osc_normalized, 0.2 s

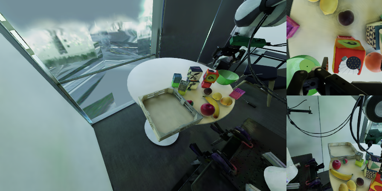R 518 -302 209, 1 1 -100, 77 64 1, 87. Camera 311 446 516, 59 -37 -72, -54 -84 -1

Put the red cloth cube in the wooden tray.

[0.023, -0.033, -0.094, -0.004, 0.003, -0.040, -0.99]
